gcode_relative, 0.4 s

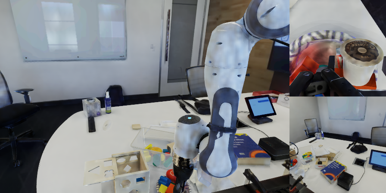R 290 318 58, 0 0 -100, -74 68 0, 66. Camera -152 610 667, 89 -28 -35, -29 -96 2

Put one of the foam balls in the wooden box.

G91 G1 X0.0 Y-0.2 Z-0.5 A0.0 B0.0 C0.0 S61.4
